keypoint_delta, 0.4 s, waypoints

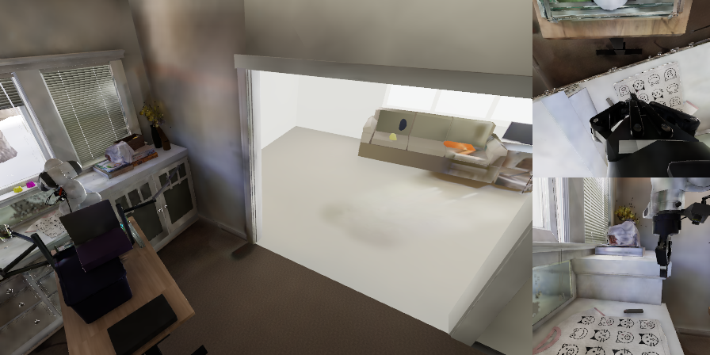R -1627 1279 1668, 3 100 1, -75 3 -66, 1. Camera 1477, 0 52 85, 100 0 0

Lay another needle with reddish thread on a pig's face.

R413599390489500494495499500
